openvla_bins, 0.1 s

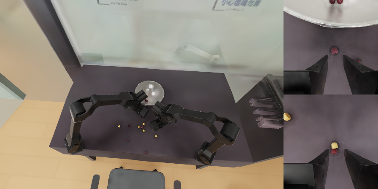R 131 188 945, -11 39 91, 88 -39 27, 25. L -33 104 1003, 18 31 94, 82 49 -31, 24. Camera 936, 1 -56 -83

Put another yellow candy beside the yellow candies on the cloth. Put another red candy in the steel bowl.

127 130 132 128 128 127 77 129 129 132 129 128 128 73
